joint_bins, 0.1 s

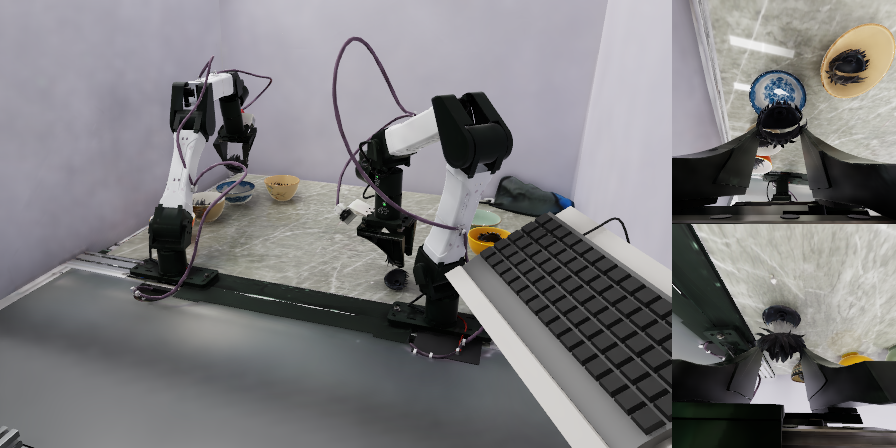R joints 47 75 48 -63 0 -38, 133 -194 80, 1 1 -100, 100 -9 1, 61. L joints 10 131 132 -74 0 0, 466 391 143, 27 6 -96, 18 -98 -1, 62. Camera -875 -388 592, 87 30 -40, 32 -95 0

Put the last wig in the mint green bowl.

128 128 128 128 128 128 159 128 128 128 128 128 128 161
